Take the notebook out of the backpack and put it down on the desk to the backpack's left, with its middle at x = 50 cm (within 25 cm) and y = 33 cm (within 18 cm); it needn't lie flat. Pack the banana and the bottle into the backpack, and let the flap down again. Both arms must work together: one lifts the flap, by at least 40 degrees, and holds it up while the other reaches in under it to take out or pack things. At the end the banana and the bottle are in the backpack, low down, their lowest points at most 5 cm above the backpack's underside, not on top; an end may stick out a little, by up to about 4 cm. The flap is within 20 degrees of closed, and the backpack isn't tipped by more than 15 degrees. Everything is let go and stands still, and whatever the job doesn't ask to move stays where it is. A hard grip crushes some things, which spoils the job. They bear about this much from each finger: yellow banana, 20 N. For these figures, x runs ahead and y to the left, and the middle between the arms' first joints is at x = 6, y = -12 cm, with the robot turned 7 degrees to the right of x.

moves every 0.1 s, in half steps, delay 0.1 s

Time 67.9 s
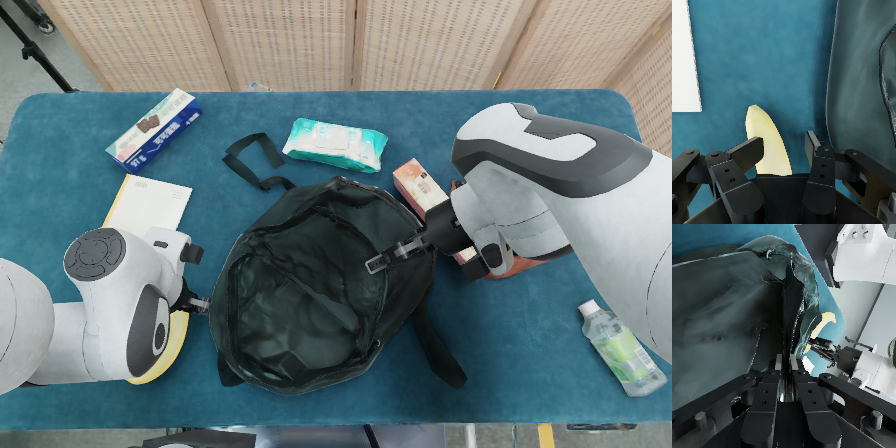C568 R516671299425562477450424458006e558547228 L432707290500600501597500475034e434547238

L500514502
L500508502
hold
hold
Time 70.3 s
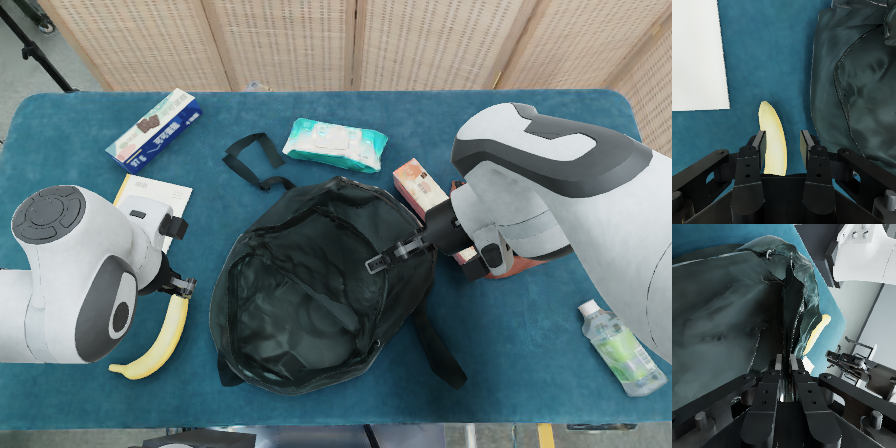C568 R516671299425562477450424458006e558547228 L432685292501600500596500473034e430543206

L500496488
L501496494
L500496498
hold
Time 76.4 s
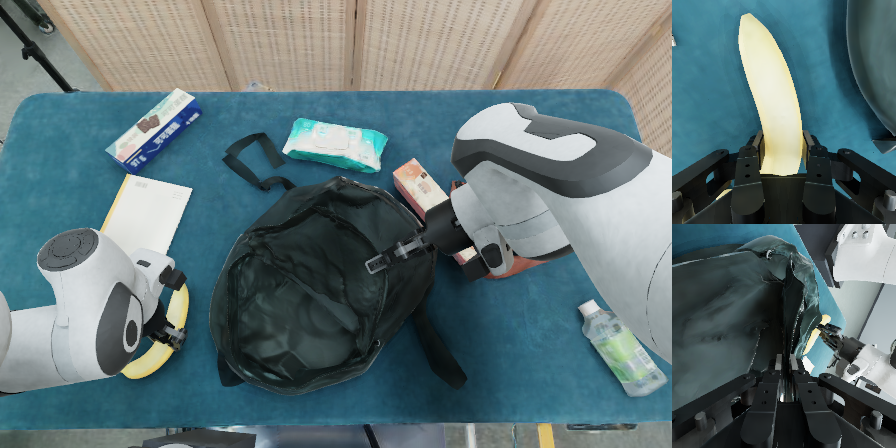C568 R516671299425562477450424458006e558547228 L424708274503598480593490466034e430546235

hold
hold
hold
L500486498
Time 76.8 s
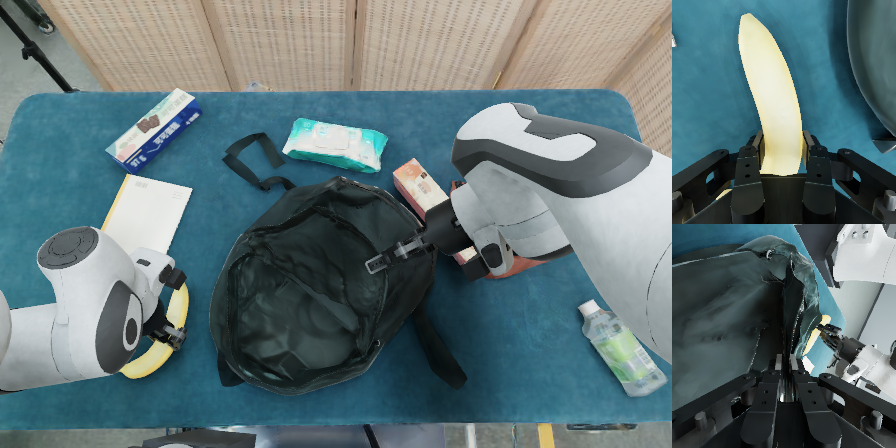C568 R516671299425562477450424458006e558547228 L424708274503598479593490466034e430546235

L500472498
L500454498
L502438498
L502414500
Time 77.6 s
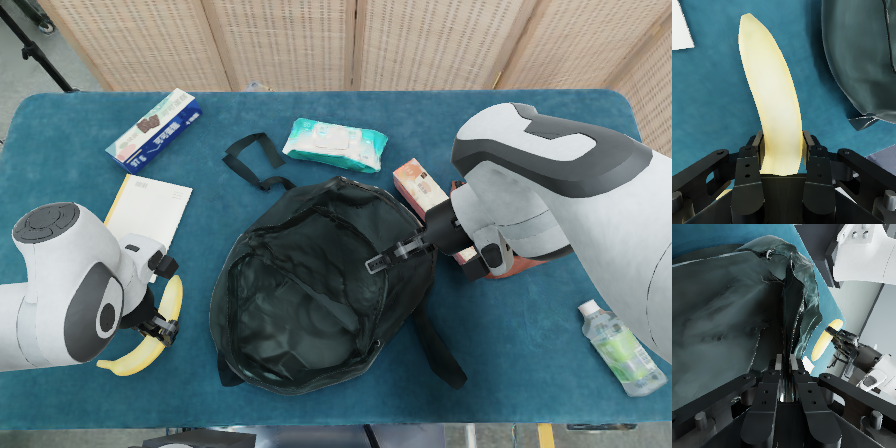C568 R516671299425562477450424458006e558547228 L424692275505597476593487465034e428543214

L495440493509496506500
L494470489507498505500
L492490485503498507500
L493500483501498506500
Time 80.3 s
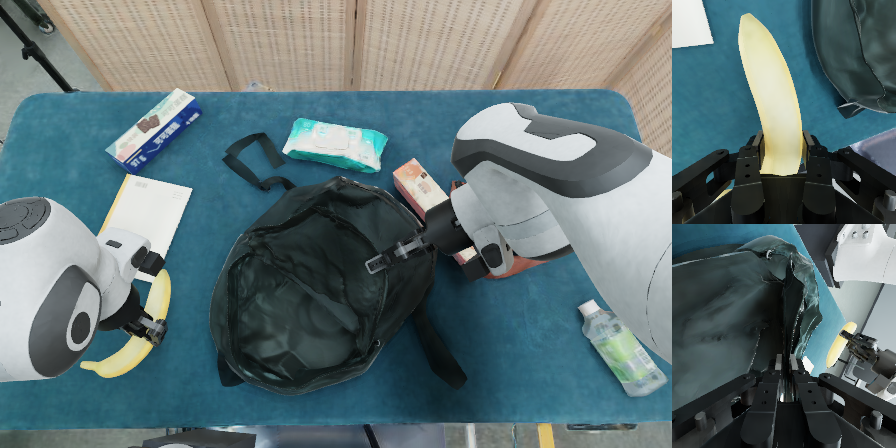C568 R516671299425562477450424458006e558547228 L424685273503598480594490466034e428545197

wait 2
L511498506500512500500
L525496508500524500500
L541494511500540498500
L551494513498550498500
L555492511498556498500
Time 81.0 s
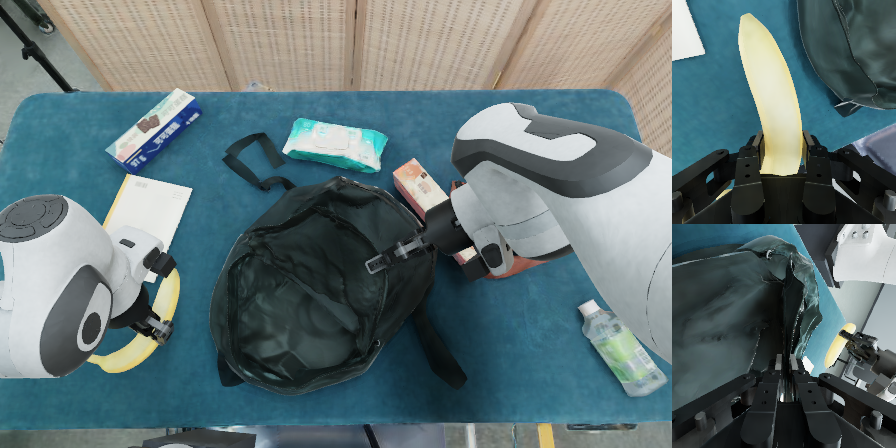C568 R516671299425562477450424458006e558547228 L428684275499598480588491453034e428545198

L555492511498558498500
L555490511498558498500
L555490511496560497500
L553490511496560499500
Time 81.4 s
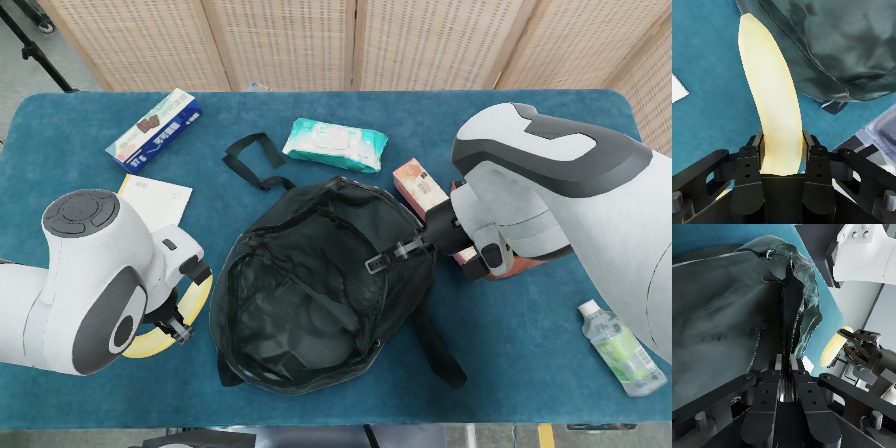C568 R516671299425562477450424458006e558547228 L437683277494598482572491431034e427545199

L553492509496560499500
L553492509496560499500
L551492509496558499500
L551490509496558499500
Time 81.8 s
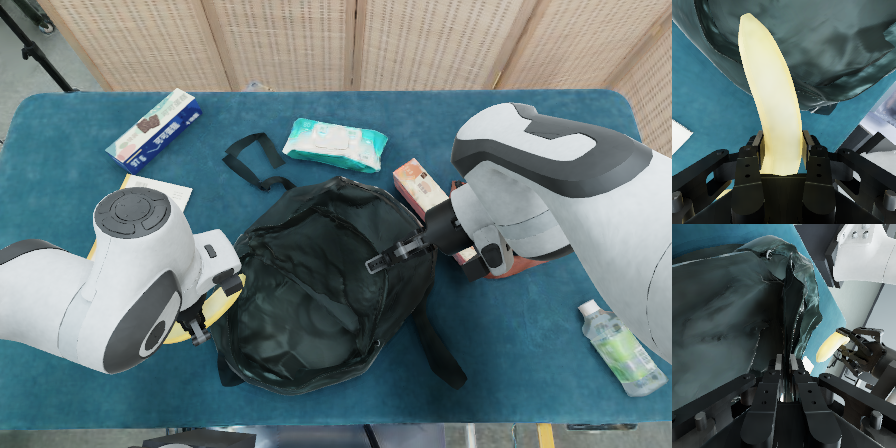C568 R516671299425562477450424458006e558547228 L445682278489598484549492413034e427544201

L551490511496558499500
L553490511496560499500
L553490511496560499500
L555494511496560499500
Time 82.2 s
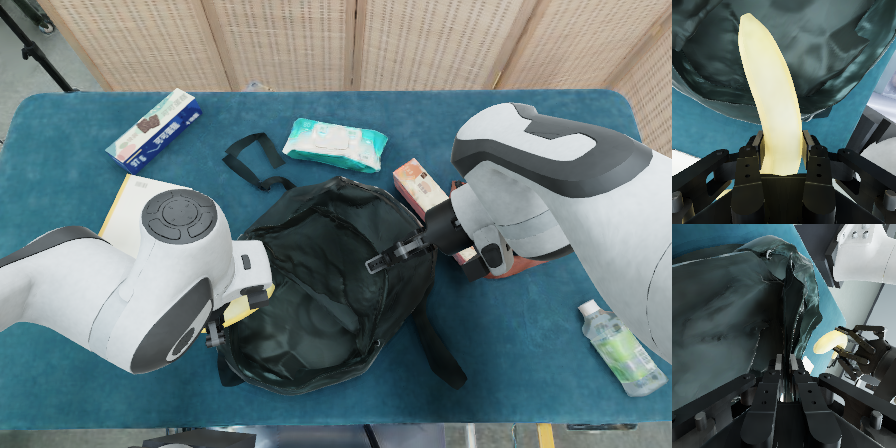C568 R516671299425562477450424458006e558547228 L453681280484598488522492403034e427544203

L555496511496558499500
L562514504496556499500
L572530496496556499500
L573550486496550501500
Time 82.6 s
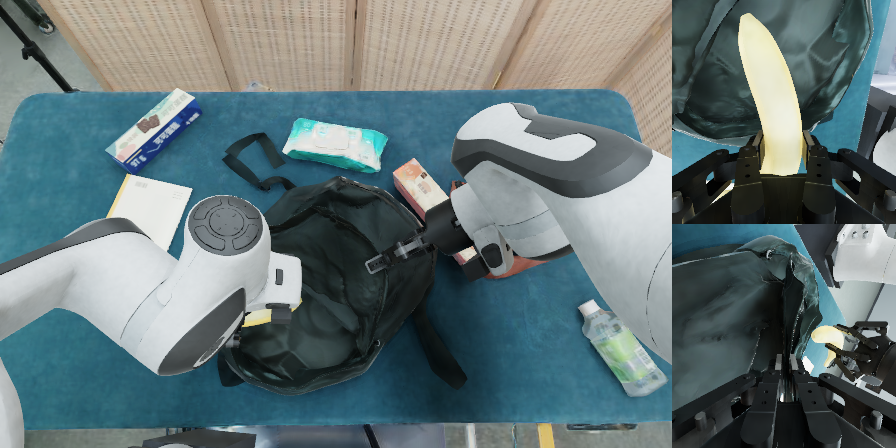C568 R516671299425562477450424458006e558547228 L462682280482598493494492401034e430543207

L574562482496544501500
L551550486496530501500
L533552495496516499500
L522554504496506499500
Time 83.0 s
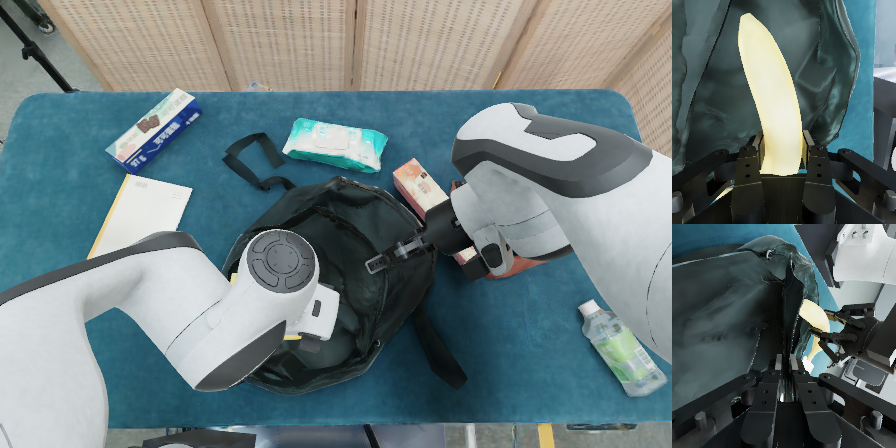C568 R516671299425562477450424458006e558547228 L472690277480598496477491403034e436543216

L514560511498496500500
L511568510498488500500
L510556514498476498500
L507542517498466498500
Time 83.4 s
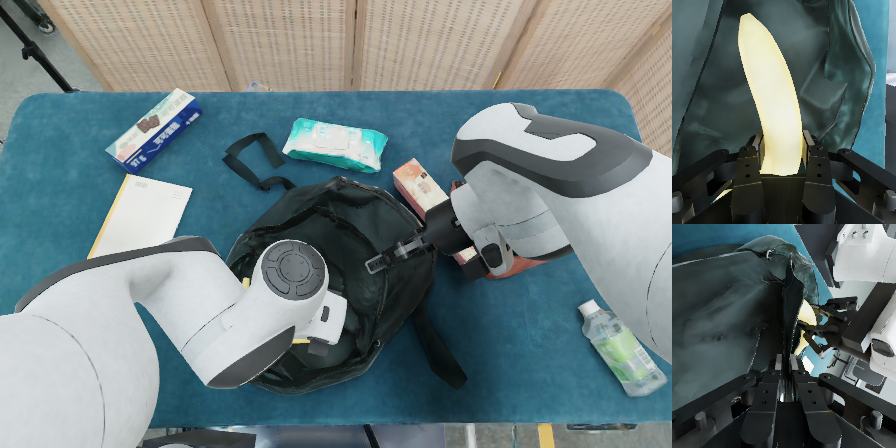C568 R516671299425562477450424458006e558547228 L474698277482598495480491402034e441544225

L508528524501456496500
L512518526501448494500
L512514526503442494500
L510512524503440494500
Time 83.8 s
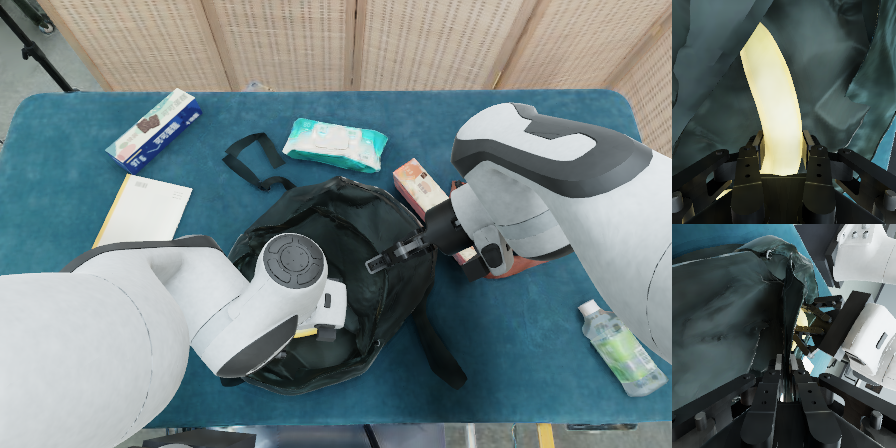C568 R516671299425562477450424458006e558547228 L476702280485598492501492400034e445546232

L506510523503446494500
L505508521503450494500
L501506518501460494500
L501504516501468496500
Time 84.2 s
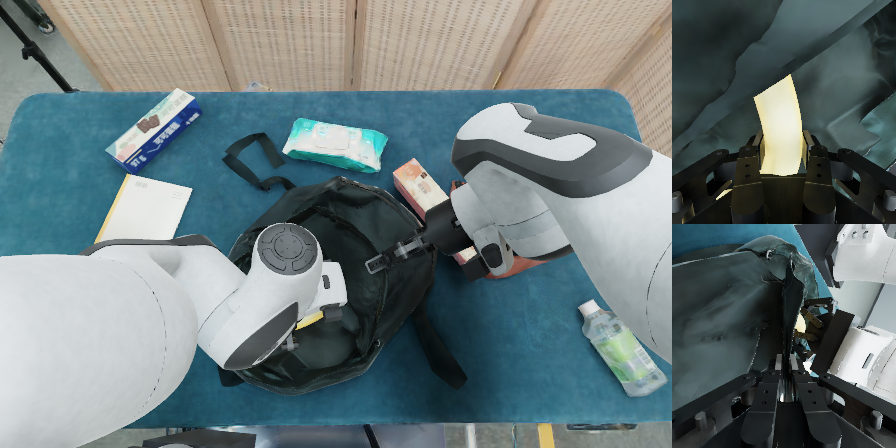C568 R516671299425562477450424458006e558547228 L477703282489599491524494403034e446547234

L500502514500478498500
L498500510500486498500
L499498508500490498516
L497498508498492498516
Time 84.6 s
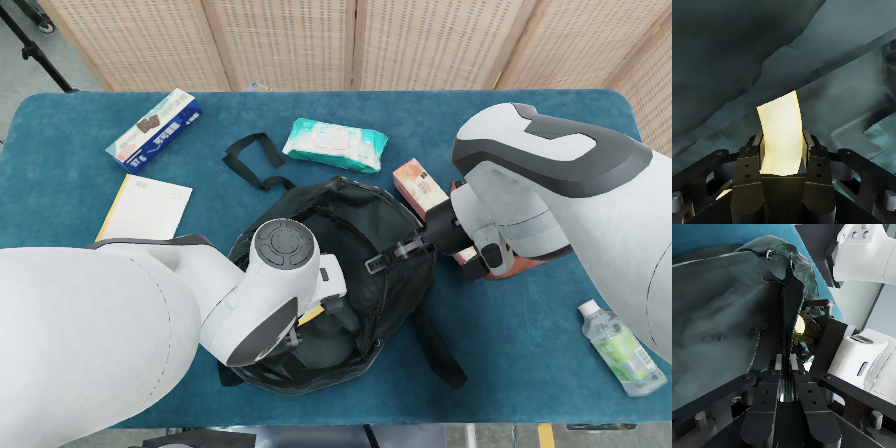C568 R516671299425562477450424458006e558547228 L477704283490599490530494405038e447547235

L497498508498492498512
L497498506
L495500503
hold
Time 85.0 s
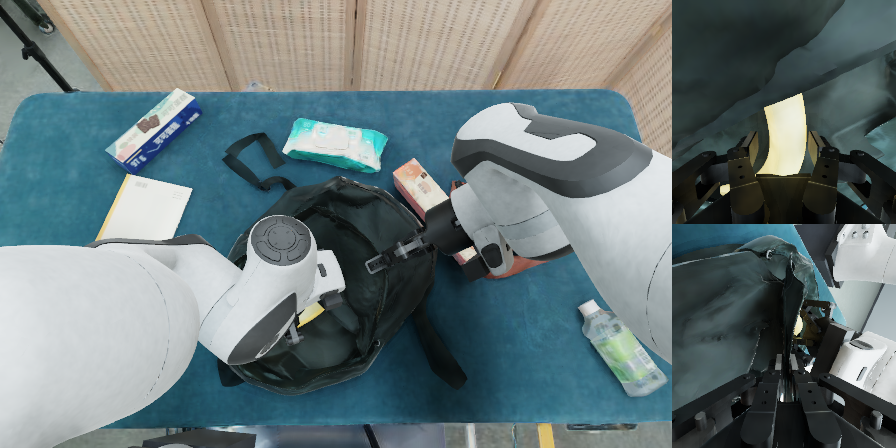C568 R516671299425562477450424458006e558547228 L477704283491599490534494406050e447547235

hold
hold
hold
hold
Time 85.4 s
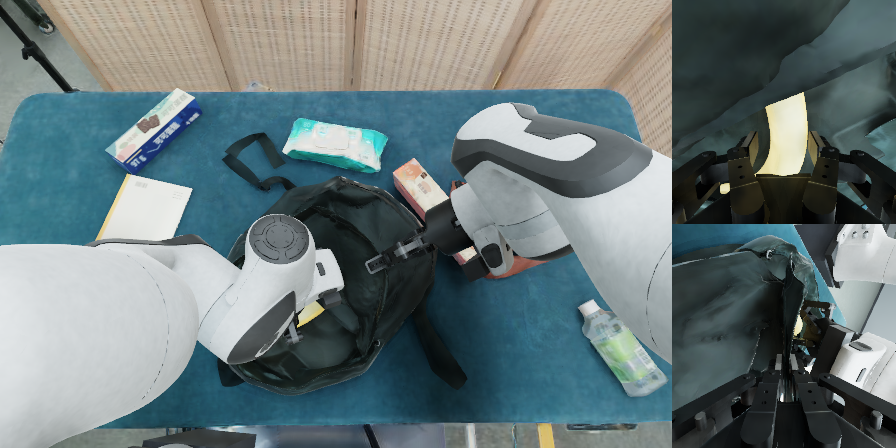C568 R516671299425562477450424458006e558547228 L477704283491599490534493406050e447547236

hold
L496474501
L492450501502500498500
L486424500504496499500
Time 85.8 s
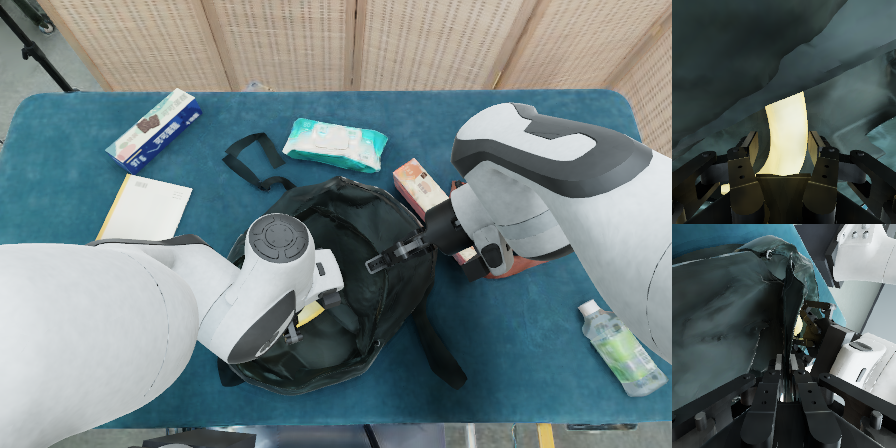C568 R516671299425562477450424458006e558547228 L477703284491599489533493406050e445546234

L480404499507492497500
L469394493511480494500
L460394487516468490500
L451396478518460489500
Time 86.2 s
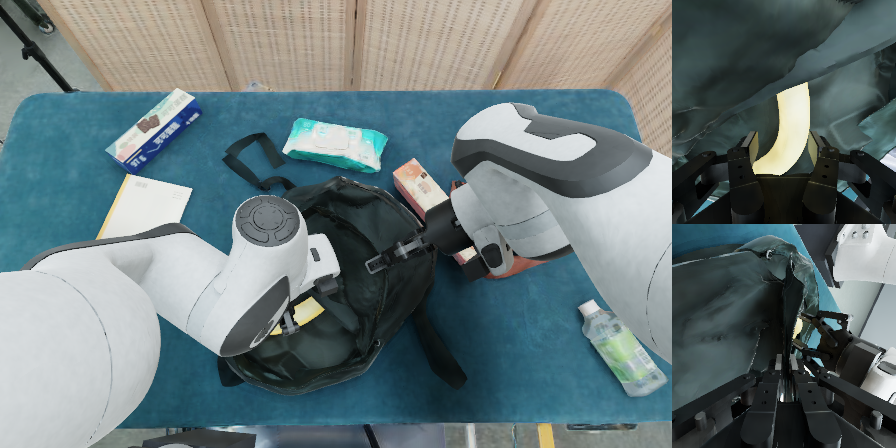C568 R516671299425562477450424458006e558547228 L475691287494599492540494408050e439544223

L446400473520452489500
L458428471515464492500
L472454471511476496500
L485478471506486499500
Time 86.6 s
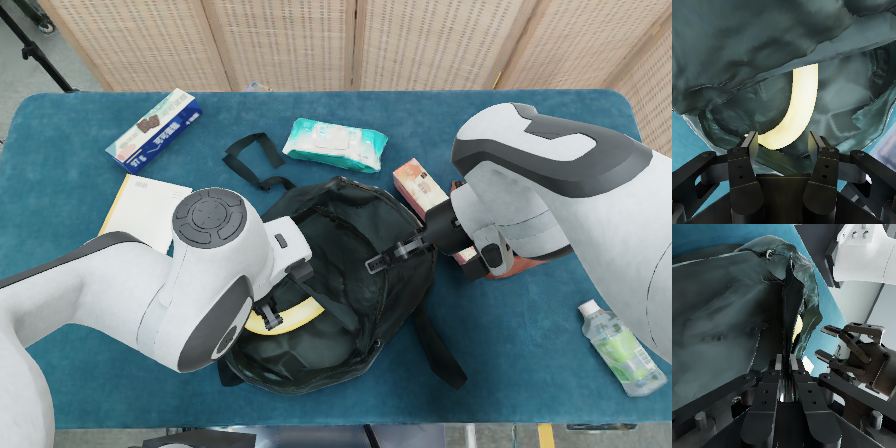C568 R516671299425562477450424458006e558547228 L470680286500600498554498416050e431543207

L490492474504490501500
L493498479502492502500
L495498481502492502500
L496496485502494500500
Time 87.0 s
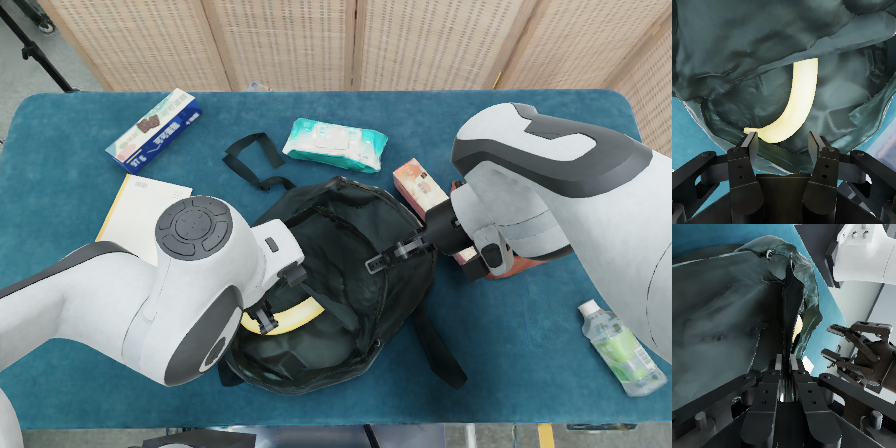C568 R516671299425562477450424458006e558547228 L469679285500600499556499417050e428544202

L498494489
L499494492
L501496496
hold
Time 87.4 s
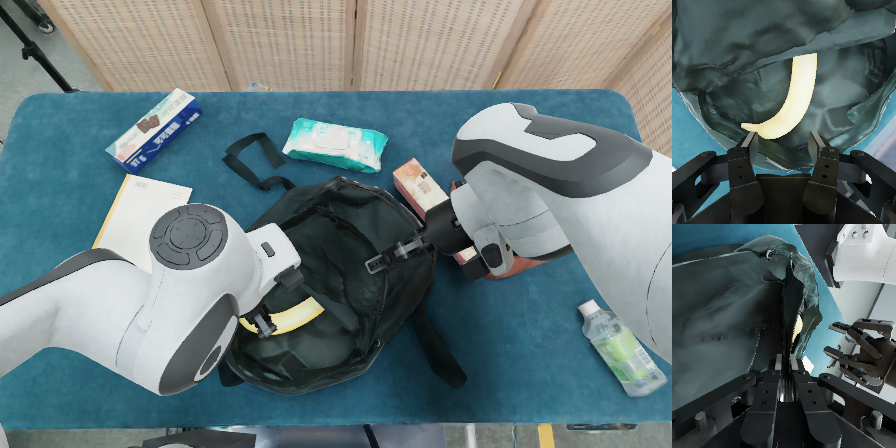C568 R516671299425562477450424458006e558547228 L468679283501600500558499419050e427544200

hold
hold
hold
hold
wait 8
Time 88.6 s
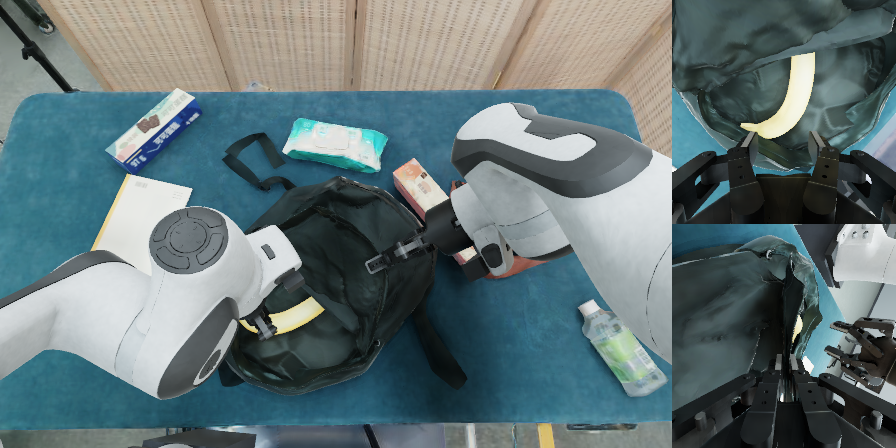C568 R516671299425562477450424458006e558547228 L468679283500600500558500418050e427544199

hold
L501500504
L501498504
L501498504
L512488512493496493535
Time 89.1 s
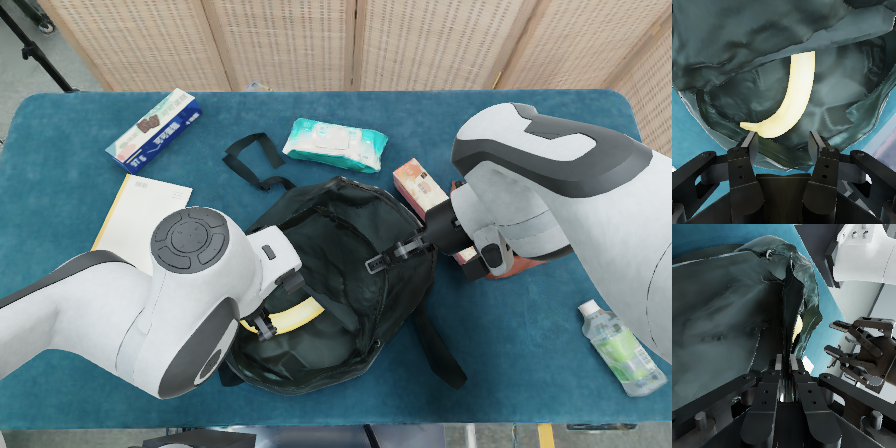C568 R516671299425562477450424458006e558547228 L468679283500600500558500418050e427544200

L523478518486490486535
L538466525476486476532
L550458529471484469523
L555452534466484464514
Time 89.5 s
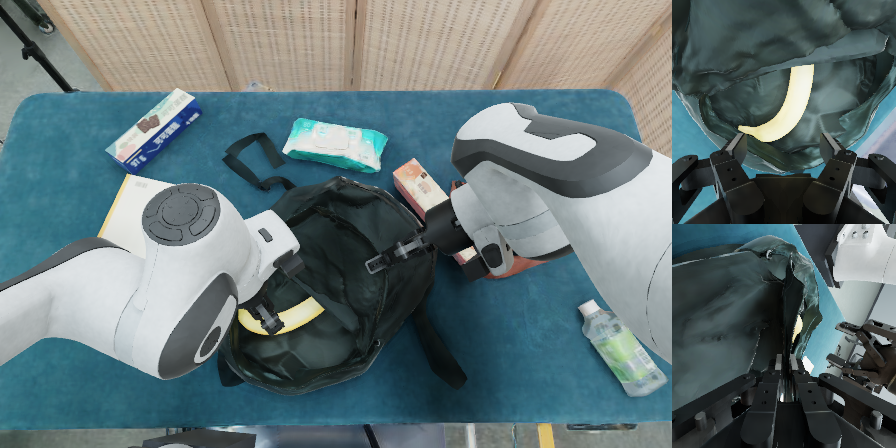C568 R516671299425562477450424458006e558547228 L472675286508599493564489424080e426544203

L559452536466484464506
L561452537464484461500
L563452537464484461500
L563452537466486460500
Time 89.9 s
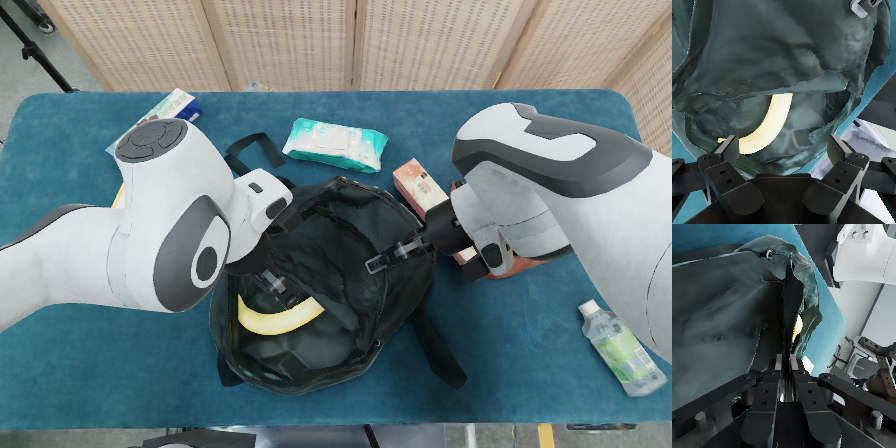C568 R516671299425562477450424458006e558547228 L479667291526594478568466436085e427543211

L562452539466486460500
L564450541468486458500
L564448541468484458500
L567462546472488461500
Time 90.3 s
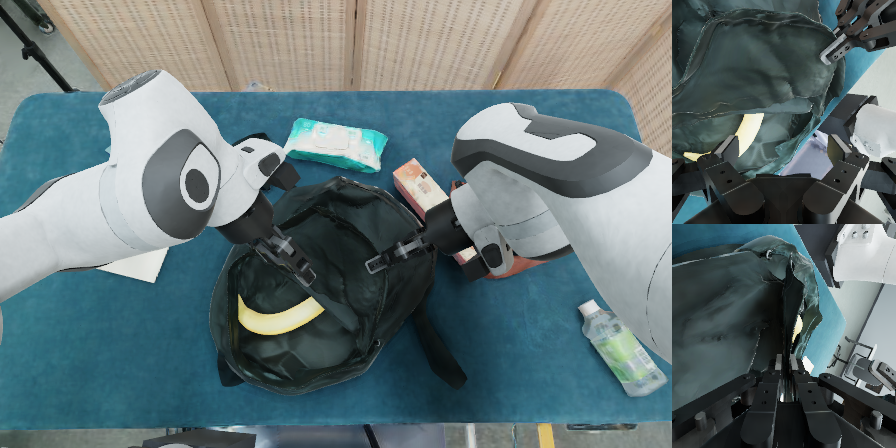C568 R516671299425562477450424458006e558547228 L486660295545583466567444451085e430543220

L571476550476490463500
L574498555483496469500
L576518557488500474500
L567522550493504479500
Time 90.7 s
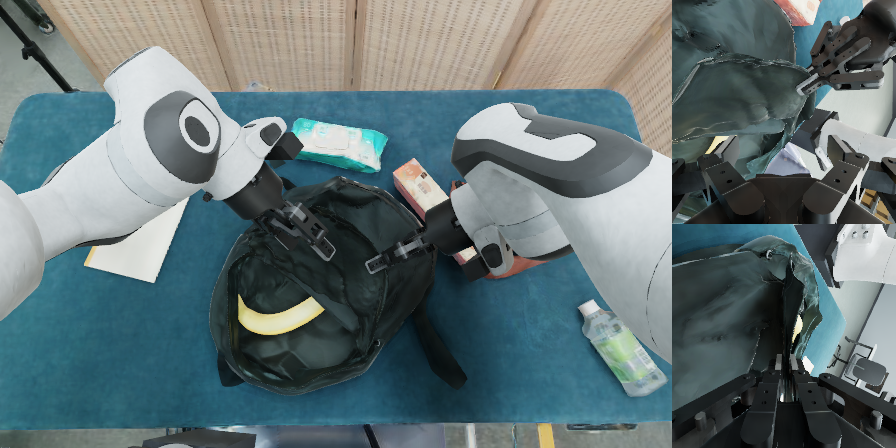C568 R516671299425562477450424458006e558547228 L495659302556573461563431463085e436545230

L557520544497504481500
L541508531499504484500
L529496521503504484500
R500500498500500500540 L520486512503504484500
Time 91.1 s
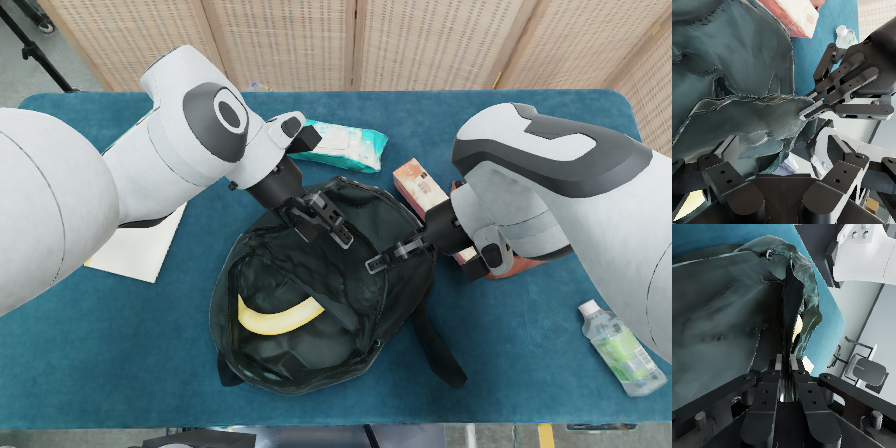C568 R516671299425562477450424458006e558547228 L500664306558570458561429465085e442547239

R500500498500500500540 L517480507505502485500
R500500498500500500540 L515480505505502485500
R501496504502500500534 L515480505505502485500
R500494510502500498526 L510484504504502488500
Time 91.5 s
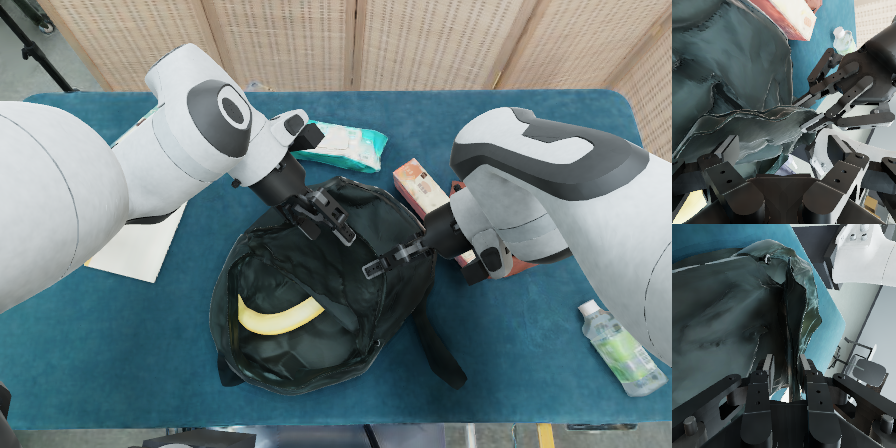C568 R516672298425562477450424458033e558547228 L501663307560568458558427464085e443548240

R500494510502500498517 L504488503503500492500
R500494510502500498509 L500492500
R500494510 L498494500
R501494508 L498496498
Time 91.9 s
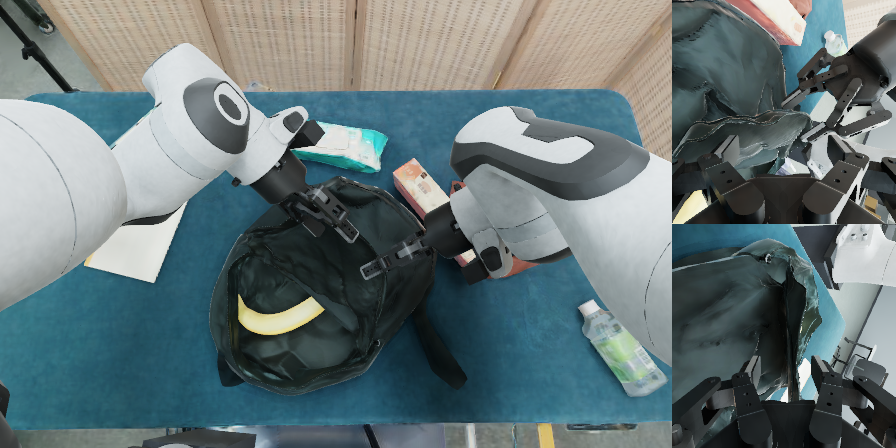C568 R516671298425562477450424458050e558547228 L502662308562567459556426463085e443548240

R501496504 L499496496
L501498496
L501498496
L501498496
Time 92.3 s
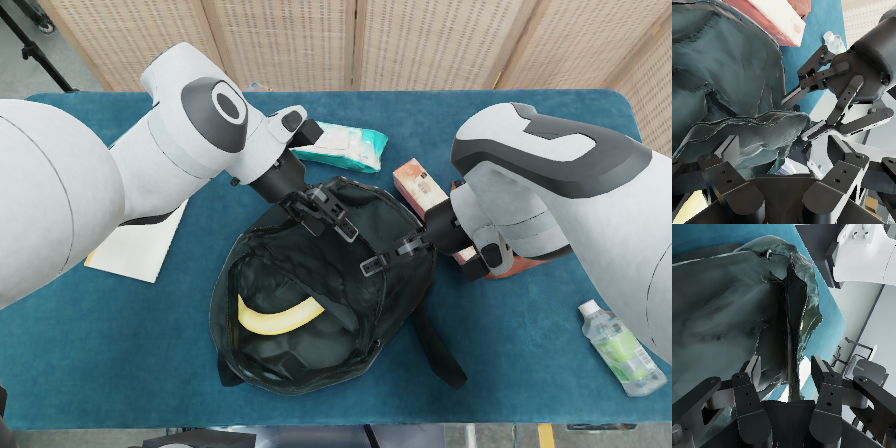C568 R516671299425563477450425457050e558547228 L502662308562567459556426463085e442548240

L501500496
R519478505 L499502494
R539456511 L499502494
R540454513 L499502496
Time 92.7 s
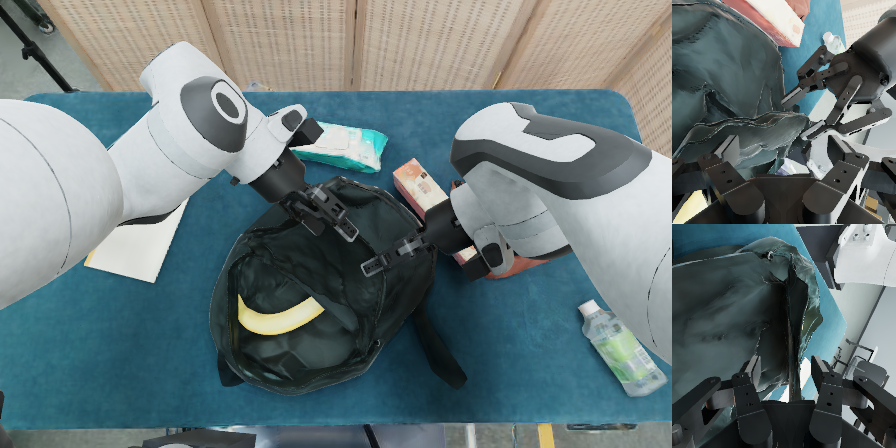C568 R517670300427564477449426456050e558547227 L502661308562567459555426463085e442548239

R560450506498504500528
R576456496499504496528
R583462490497504493525
R589478478498504489517
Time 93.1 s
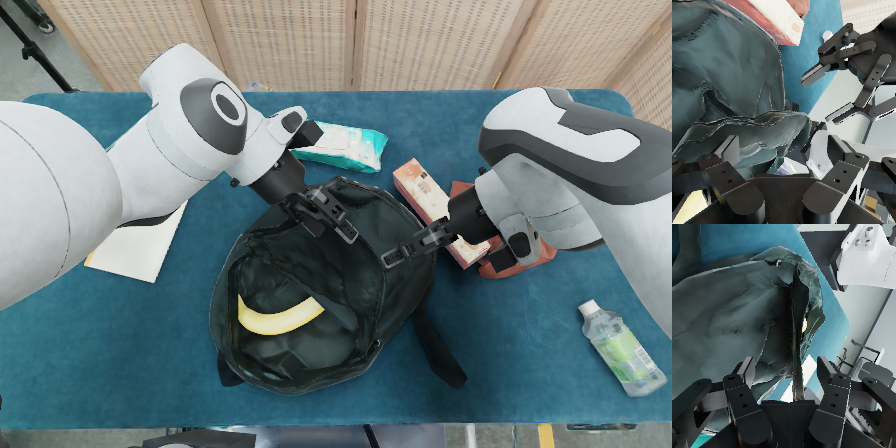C568 R527665301429567479446429455070e560545223 L502661307562567459555425463085e442547239

R588492470500504486508
R588504460501504484500
R559506463500504490500
R561512464500504488500
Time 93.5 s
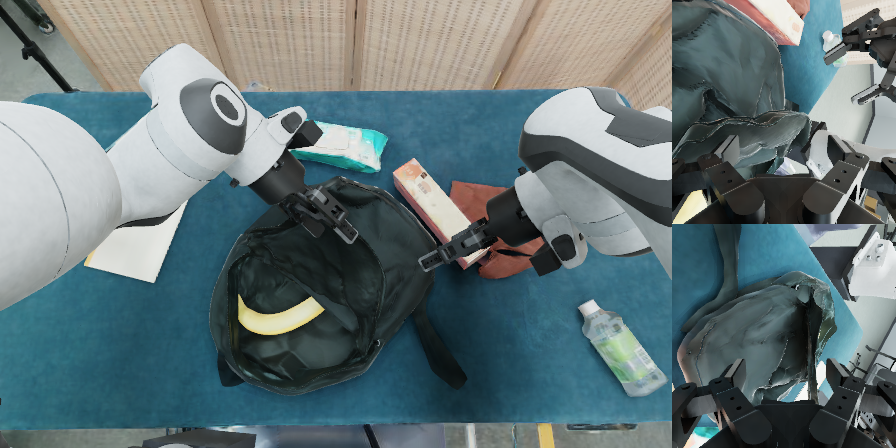C568 R541664298434573481440434454078e561544218 L502661307562567459555425463085e442547239

R567516463503504484500
R580520461503504480500
R560514468502506486500
R563512466502506486500
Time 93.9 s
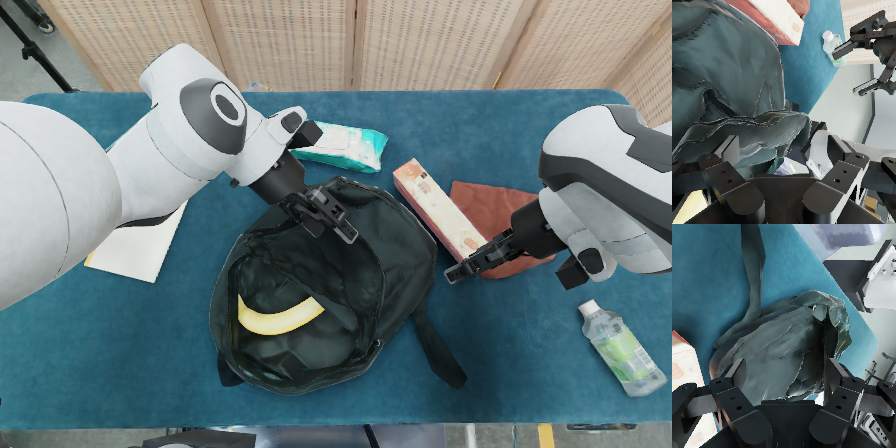C568 R551667295441579482435441453078e562544214 L502661307562567459555425463085e442547239

R569514463503506484500
R582518459503506480500
R561514466502506486500
R563514464502506486500
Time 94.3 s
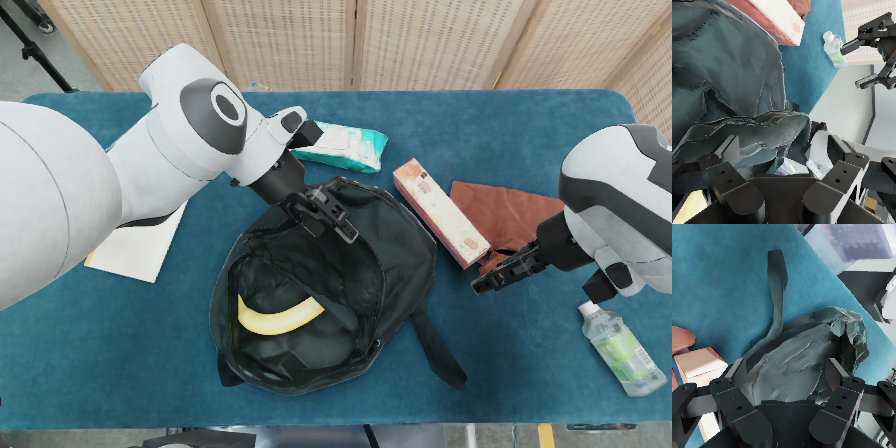C568 R562669291449584484429448452078e562543211 L502661307562567459556426463085e442547239

R567518463503506484500
R580522461505506483500
R559516465502506488500
R561516464504506487500
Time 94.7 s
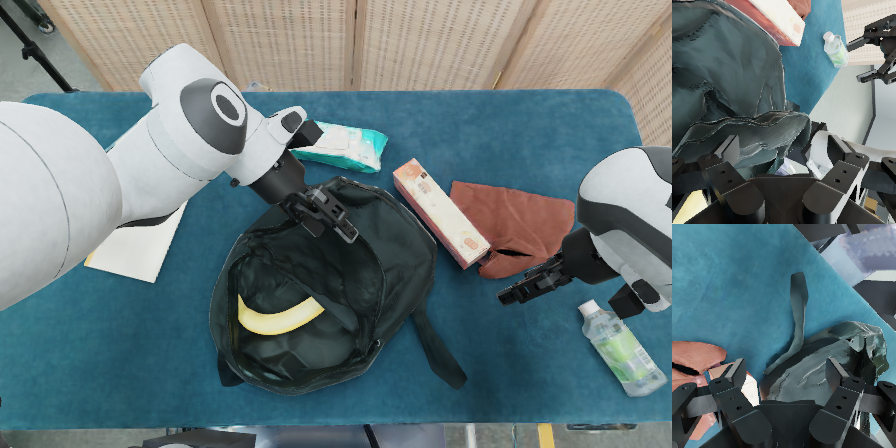C568 R572671288456589487424455453078e562543208 L502662307562567459556426463085e442547239

R567518463505504485500
R580522459505504481500
R559518465504504488500
R561518464504504488500
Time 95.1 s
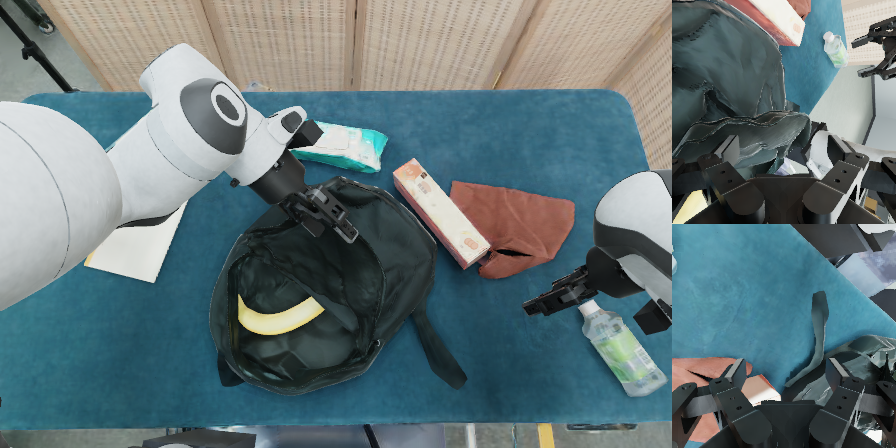C568 R583673285464593490420464453078e562543205 L502662307562567459556426463085e442547239

R567520463505502485500
R580524459505502481500
R559518463504502488500
R559520461504502488500
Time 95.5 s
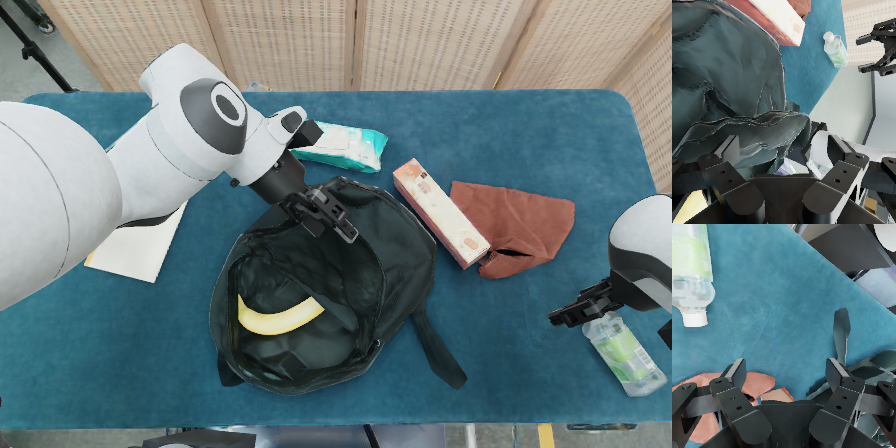C568 R594675281473596492416473453078e563543204 L502662307562567459556426463085e442547239

R565520460504500487500
R580524457505500483500
R559520463504500488500
R561522462504500488500
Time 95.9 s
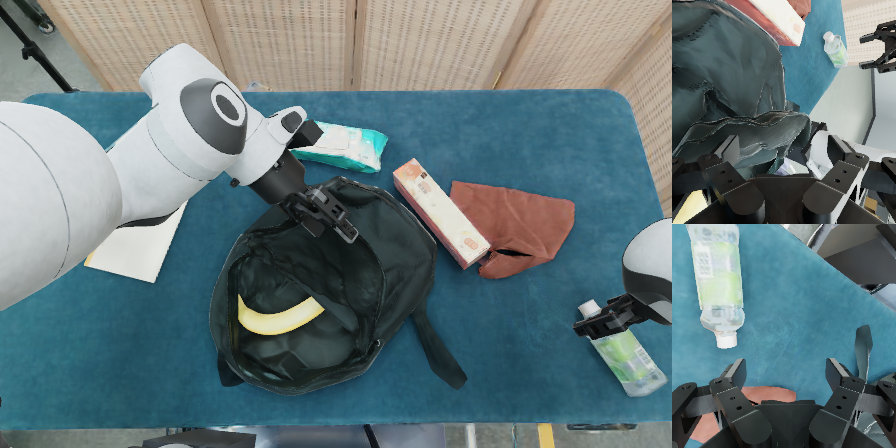C568 R605677278482598495414481453078e563543203 L502662307562567459556426463085e442547239

R567524461505500485500
R574528460505500483500
R559526461504502488500
R551526464502502490500
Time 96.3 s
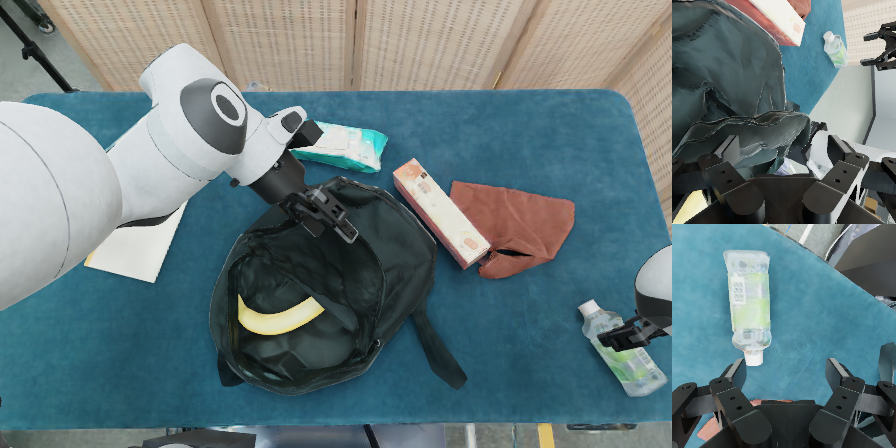C568 R615679274490600498412491453078e564543203 L502662307562567459556426463085e442547239

R546526467501500492500
R543526471499500492500
R539526472499500494500
R533526473499500496500
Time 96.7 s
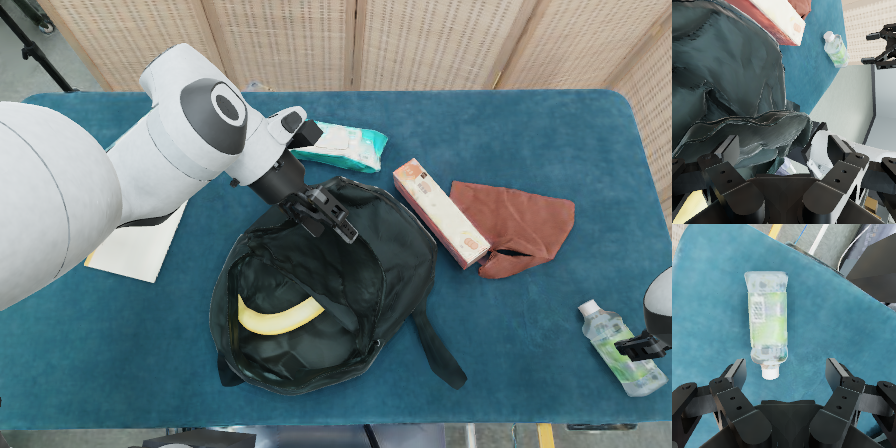C568 R621680272496600500411496454078e564543203 L502662307562567459556426463085e442547239

R528524476499500496500
R524524476
R522524475498500498500
R522522475498500498500
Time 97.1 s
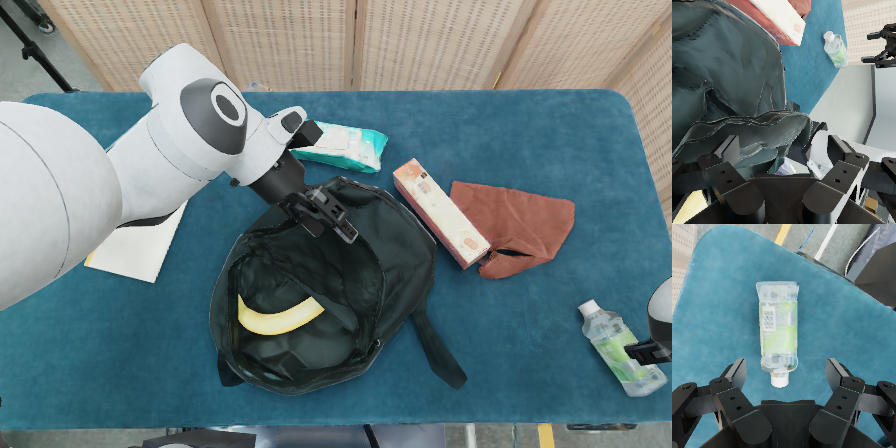C568 R624681271499600500411499454078e565543204 L502662307562567459556426463085e442547239

R522522475
R516522478
R512520480
R507520481
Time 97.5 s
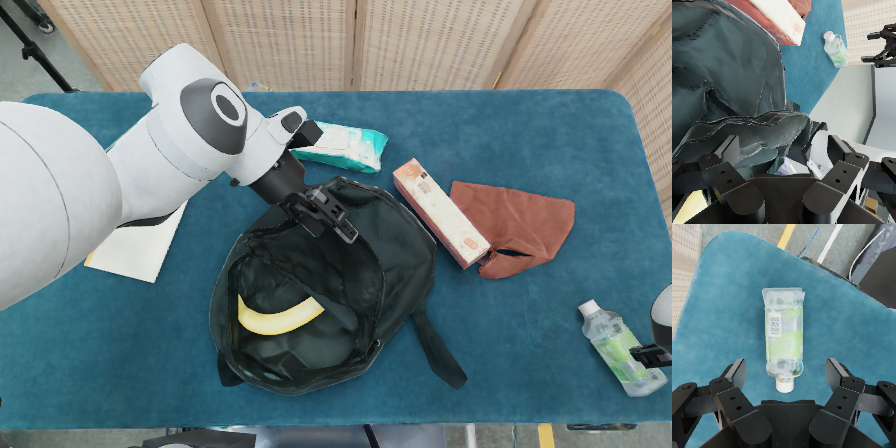C568 R626681270500600501411500454078e566543204 L502662307562567459556426463085e442547239

R507518483
R507518483
R507518483
R507516485
R504512488
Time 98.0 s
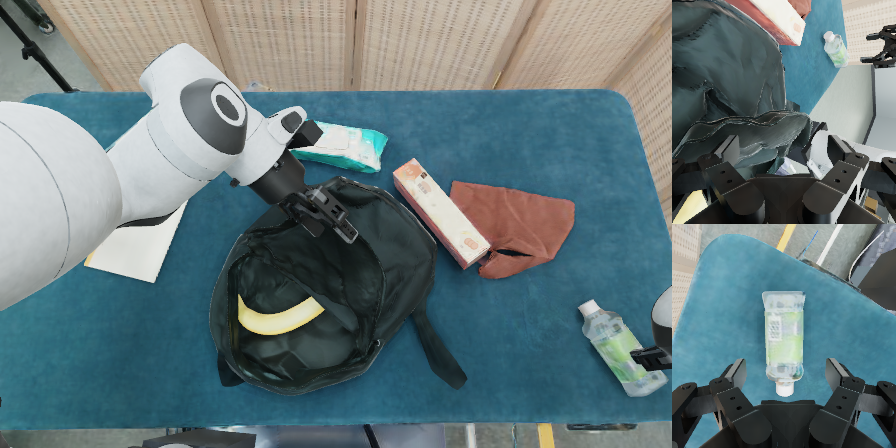C568 R627683269499600500411499454078e566543205 L502662307562567459556426463085e442547239

R501506494
hold
R498498502
R498496502
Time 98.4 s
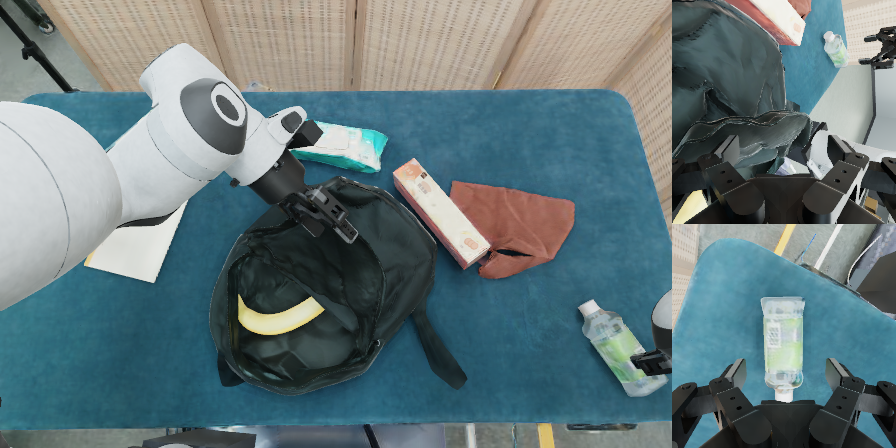C568 R628684268499600499411499454078e567543206 L502662307562567459556426463085e442547239

R498496502
R498496502
R498496502
R498496502
R498496502
R498496502
R498496502
R498498502
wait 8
R500528502
R499558504
R501584506500500498500
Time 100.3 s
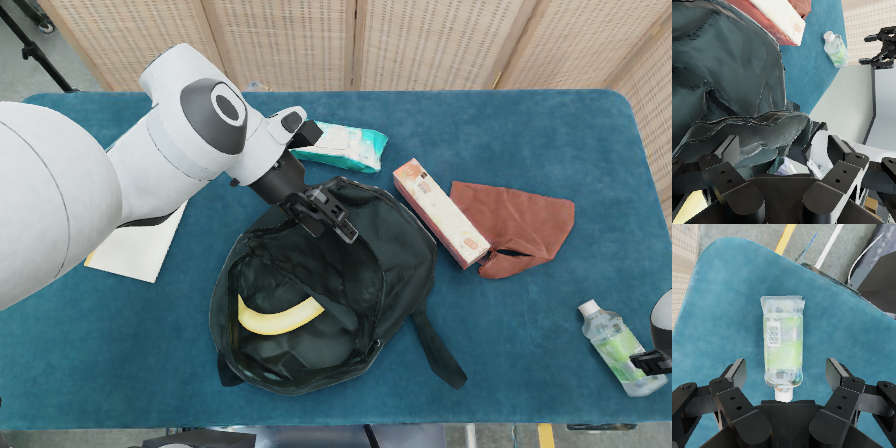C568 R627685268500600500411500454078e568544208 L502662307562567459556426463085e442547239

R503604507
R505602505
R510592504
R512576504
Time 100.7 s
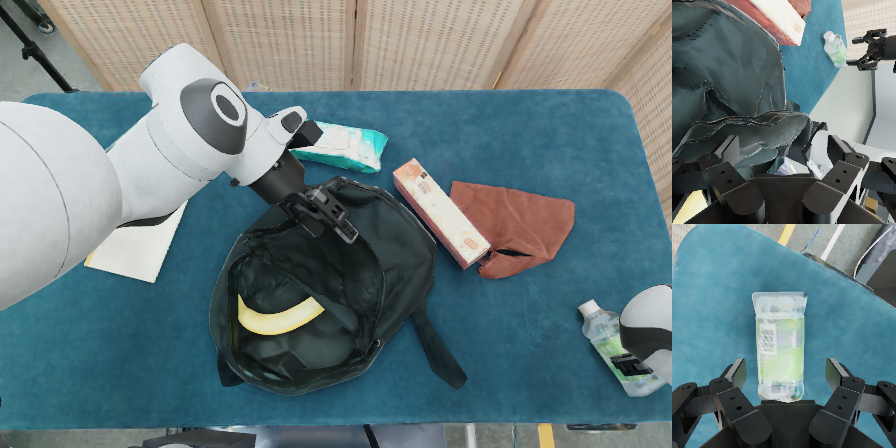C568 R625697268500600501412500453078e573546217 L502662307562567459556426463085e442547239

R515562507
R517542509
R518528511
R519518509500500500460
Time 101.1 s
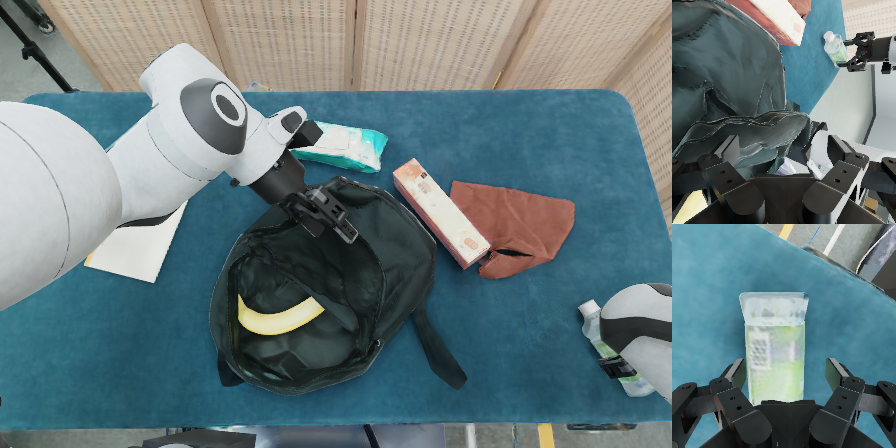C568 R625703268500600500412500453078e576548225 L502662307562567459556426463085e442547239

R519514509500500500460
R517512507500500500460
R517512505500502500460
R513512504500502500460
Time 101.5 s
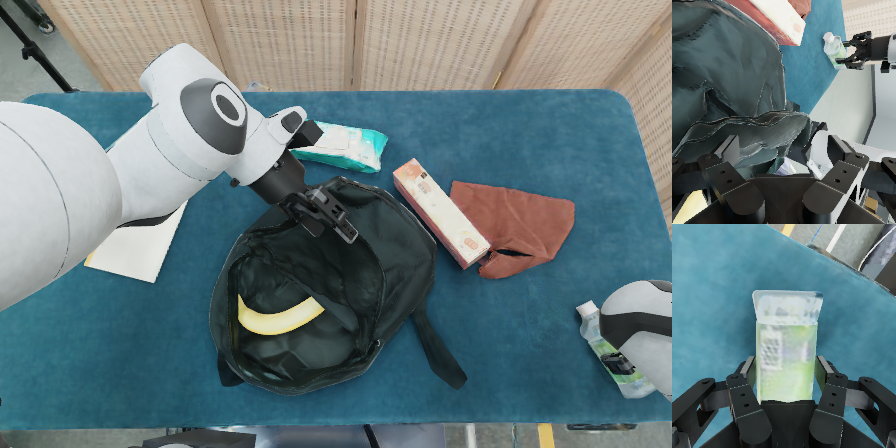C568 R626703269500600500412500453053e577548226 L502662307562567459556426463085e442547239

R512514502498500500460
R510514502498500500460
R508514501498500500460
R508514501
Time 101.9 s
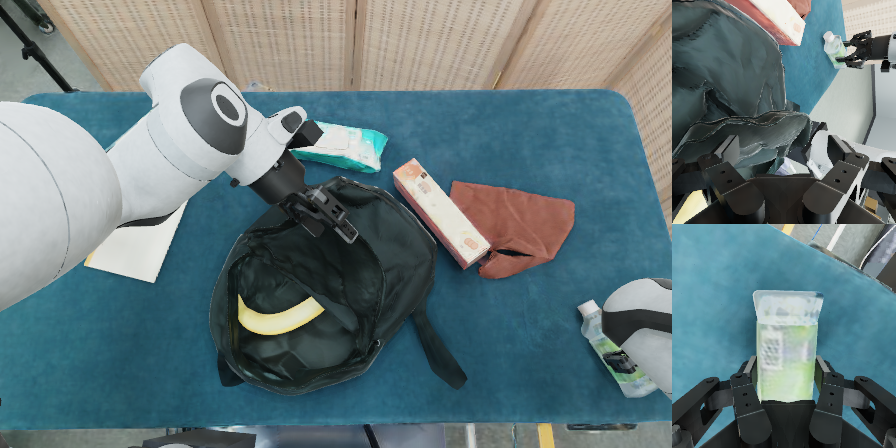C568 R626703269500600501412500453052e576548225 L502662307562567459556426463085e442547239

R508514501
R508514501
R508514501
R508494501
R508474499
R508438499
R504404499
R498368500
R492344499
